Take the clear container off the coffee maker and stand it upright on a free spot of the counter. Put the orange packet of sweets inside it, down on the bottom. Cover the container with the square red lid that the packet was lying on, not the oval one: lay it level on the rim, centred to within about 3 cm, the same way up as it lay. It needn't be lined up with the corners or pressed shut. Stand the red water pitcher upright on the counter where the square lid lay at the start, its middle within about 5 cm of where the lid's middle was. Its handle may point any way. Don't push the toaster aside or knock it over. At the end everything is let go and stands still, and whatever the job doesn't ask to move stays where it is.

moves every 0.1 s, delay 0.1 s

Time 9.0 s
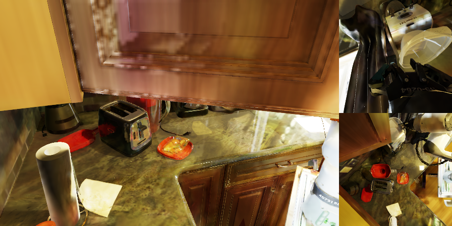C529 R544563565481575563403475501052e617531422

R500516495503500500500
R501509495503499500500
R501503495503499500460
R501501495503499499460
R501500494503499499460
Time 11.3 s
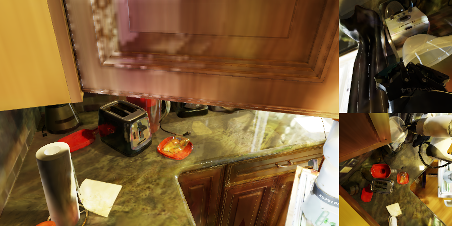C529 R544561561480572566403474500013e620528418

R500498501
R500498501
R499497502
R498498502
R497499503
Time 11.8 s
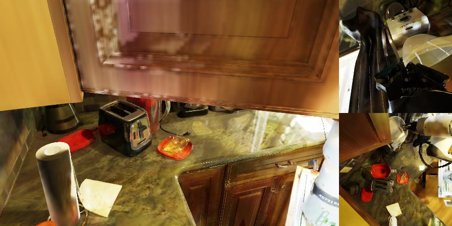C529 R545560560481573565403475501013e620528418

R497501503
R497502503
R498502502
hold
hold
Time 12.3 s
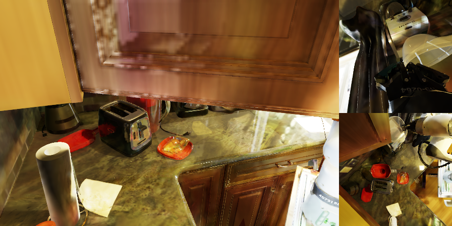C529 R544560561482574565403475501013e619529418

hold
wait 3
R511499490500498500490
R521499480500496500490
R531499469499494500490
R537500459499492501490
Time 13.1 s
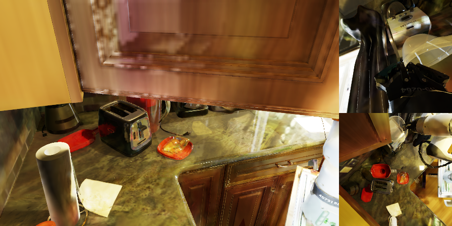C529 R546560560482574565403477499013e621528417

R539500454499491502490
R540502451499491502490
R540504451499492502490
R540505451499492503490
R530506461499494503490
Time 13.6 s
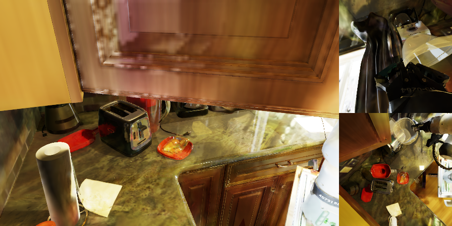C529 R559558549477575562403478491013e631524405

R530508462499493503490
R530509461499492503490
R533511458499492503490
R526509465500494503490
R525514464500493504490
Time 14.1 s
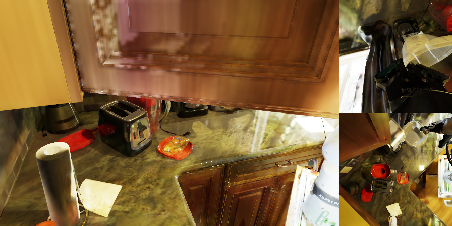C529 R571559538473577558404479483013e640522394

R525521463499491504490
R528526461499489504490
R521521469500492504490
R517527472500492504490
R512535474500491504490
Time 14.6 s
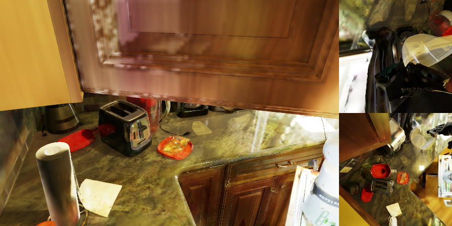C529 R581565529469578555405480475013e649524385

R512543475499489504490
R509534480500492504490
R506536483500493505490
R502539486500493505490
R500546487500492505490
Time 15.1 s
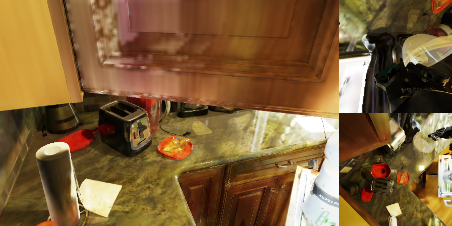C529 R586577524465579550408480466013e654525382

R500536490500494504490
R499538491500494504490
R497540494500493504490
R497546495500493504490
R497537497500495504490
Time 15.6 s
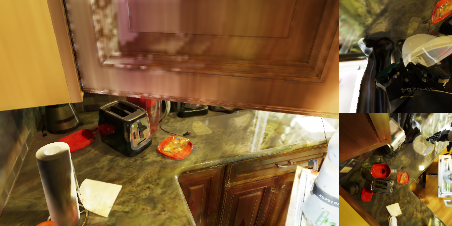C529 R586591522460579546411479458013e657525385

R497540498500495503490
R496542499500495503490
R497548499500494503490
R498538499501496503490
R498540499501496502490
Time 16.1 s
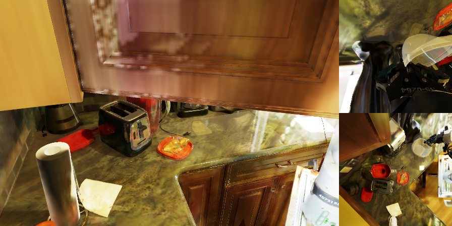C529 R586606522456580541415478452013e658525392

R498542498500496502490
R498548498500495502490
R499539498500496502490
R499540499500496502490
R499542499500496502490
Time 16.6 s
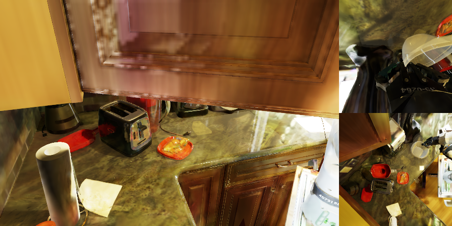C529 R586620523453580537419478446013e658526400

R499549499500495502490
R500539498500497502490
R500541497500497501490
R500543497500498501490
R500547497500497502490
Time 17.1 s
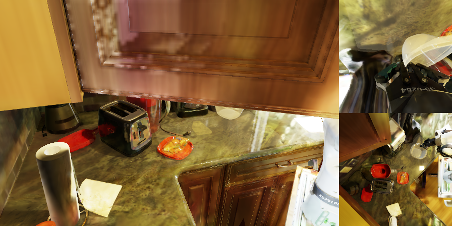C529 R586633524451580534423478440013e658527410

R500538496
R498534496
R497530496500501503490
R496529496500501504490
R496526495499501504490
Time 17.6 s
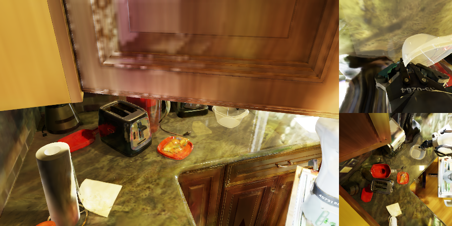C529 R587646524452581533424480438013e658530419

R496524494499501505490
R496521494499501505490
R496519495500502504490
R496517494500502504490
R496517494500502504490
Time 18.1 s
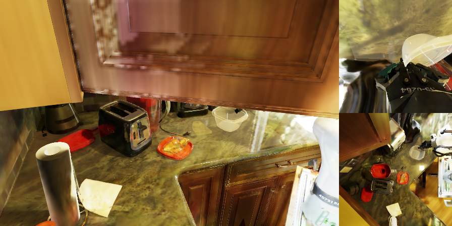C529 R586651524451581532424480438013e659532424

R497518493499501504490
R497520493499501504490
R497518493499501504490
R497515494499501504490
R496512494499501503490
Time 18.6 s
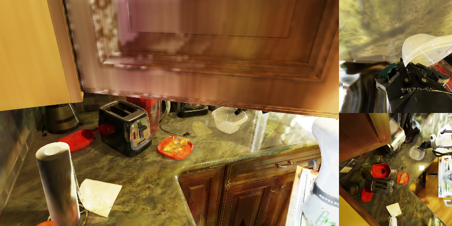C529 R586654524451581532425479438013e660534426

R497511495500501503524
R497510495500502503524
R497510495500502503523
R497509494499501503514
R498507495499501502505
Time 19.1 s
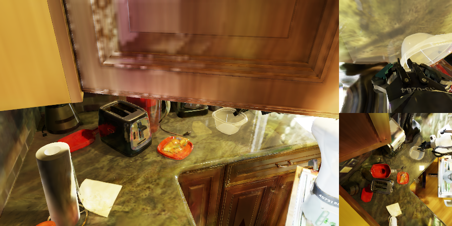C529 R586655524450580533424478438034e662535428

R499504497
hold
hold
hold
hold
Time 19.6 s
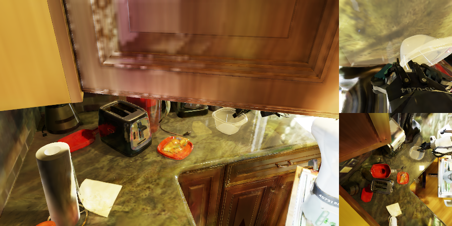C529 R585657523449579532424476439037e664537429

hold
hold
hold
hold
hold
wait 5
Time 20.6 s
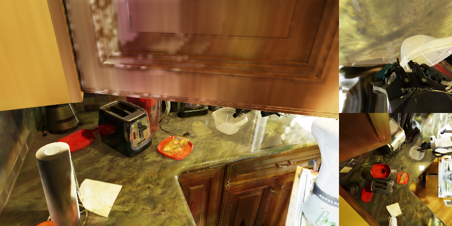C529 R586657523449580533424477439037e663536429

hold
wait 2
R501485501
R502470502
R493460496497505499540
R485457488493510498540
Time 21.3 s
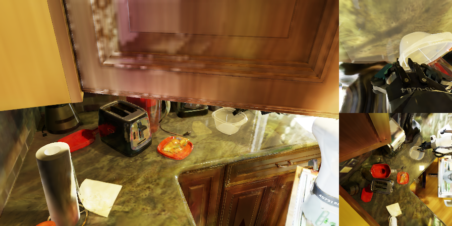C529 R585651523449579534424477439038e662534425

R475472479490514495540
R470491473488516492539
R475509473488516491530
R477516473487517491521
R477516474487519492512
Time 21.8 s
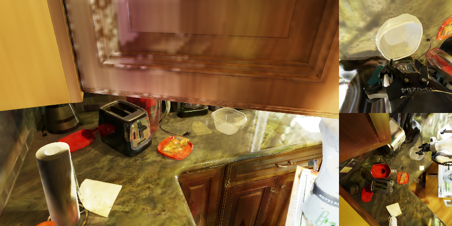C529 R571638517455582535416473453082e647525412

R481512477488517493500
R479510477489518494500
R478508476488518495500
R479506478489517495500
R477504479489518495500
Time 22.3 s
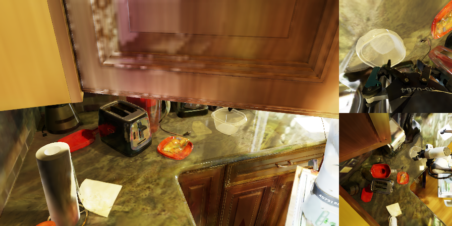C529 R558640507467589532407474475089e634524407

R474504481489519494500
R476504483490518494500
R474506483490518494500
R473509483490518493500
R474510484491518493500
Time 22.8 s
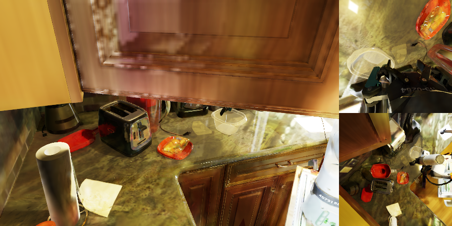C529 R545640497475593526403475497089e629524405

R472511484491518493500
R470513483491518493500
R468514482491518492500
R467516482491517492500
R466517482491517492500
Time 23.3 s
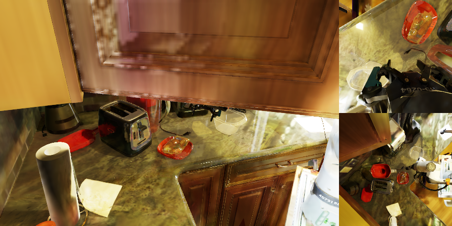C529 R531643488484597519404480519089e620525407

R466518483491517493500
R476515488493514494500
R476516488493514494500
R474517486492515494500
R471517483492516494500
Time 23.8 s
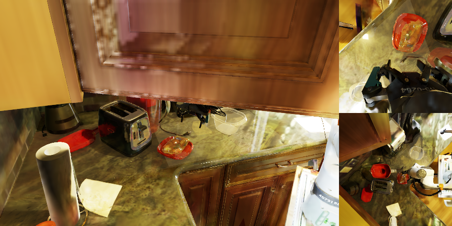C529 R518647480491599512408487536089e610529410

R475515486493513494500
R478515488494512494500
R482514491494511494500
R485512493495511495500
R488510494495509495500
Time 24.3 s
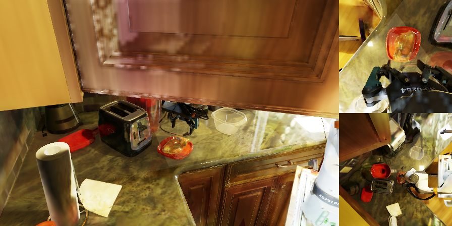C529 R508651474495600506413493549089e601533411

R491509495496508495500
R494508496497507496500
R496507497497507496500
R497507497497506496500
R498506497497506496500
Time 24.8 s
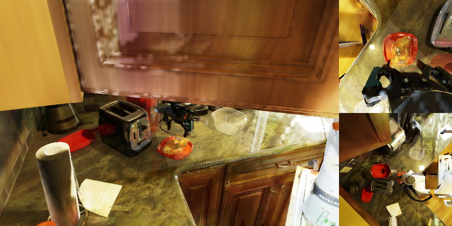C529 R502653471496600503416495554089e597536412

R498506497497506496500
R500506498497505496500
R502505499498504496500
R504505500498504496500
R505504501498504496500
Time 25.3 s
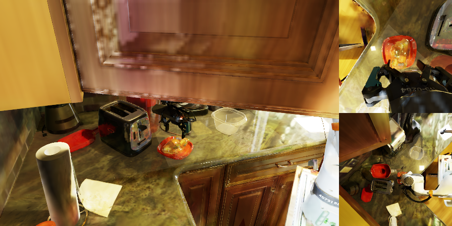C529 R500654470497600501418497557089e595537413

R506504501498503496500
R506503501499503496500
R505503502499502497500
R504502503
R503501503
